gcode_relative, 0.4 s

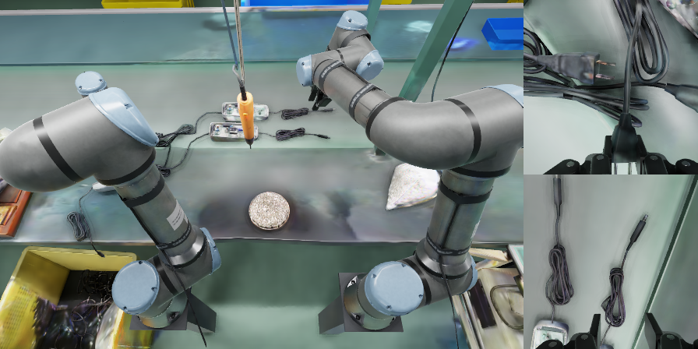R 635 -174 156, -5 24 -97, -98 -21 0, 42. L 535 529 73, 8 15 -98, -83 56 2, 23. Camera -139 -12 983, 50 2 -86, 1 -100 -2

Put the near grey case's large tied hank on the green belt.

T1 G91 G1 X0.0 Y0.0 Z0.0 A0.0 B0.0 C0.0 S41.8
T2 G91 G1 X-9.5 Y-16.7 Z66.1 A11.3 B-6.6 C-0.8 S0.0
